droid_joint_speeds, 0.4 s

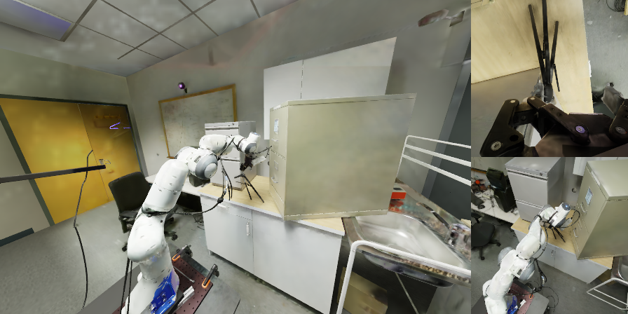R joints -29 31 27 -72 7 107 -85, 733 -43 273, 16 36 -92, -97 25 -8, 81. Camera -168 -561 658, 80 55 -24, 55 -83 -6

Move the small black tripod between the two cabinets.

[0.01, 0.00, -0.01, 0.00, 0.00, 0.00, 0.00, 0.00]
